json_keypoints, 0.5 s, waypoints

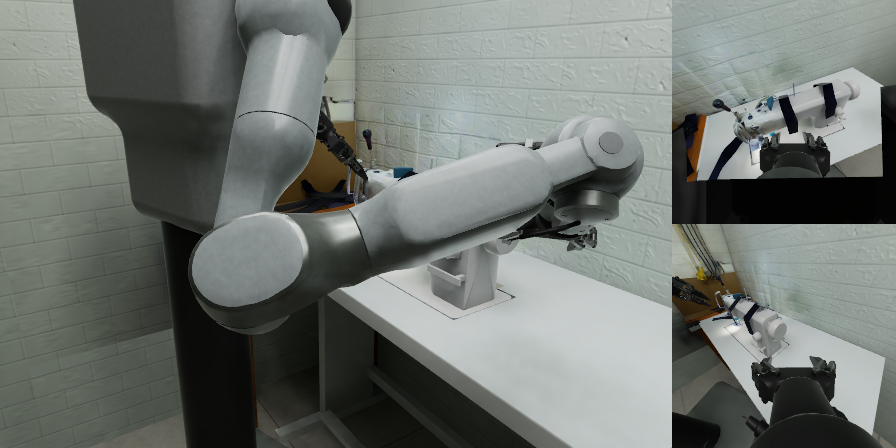R 292 -446 207, 74 33 -59, 40 -92 -1, 89. L 408 -22 249, 55 -36 -75, -63 -78 -8, 57. Camera -482 -644 483, 75 58 -31, 61 -79 0
{"right": {"points": [203.7, -485.5, 277.7, 270.7, -395.9, 207.8, 314.0, -496.3, 206.2]}, "left": {"points": [341.5, 21.5, 338.9, 383.3, -52.1, 245.5, 431.8, 7.8, 251.9]}}

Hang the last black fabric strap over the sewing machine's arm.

{"left": {"points": [441.9, 197.8, 303.7, 448.0, 130.7, 196.2, 508.6, 186.4, 196.3]}}
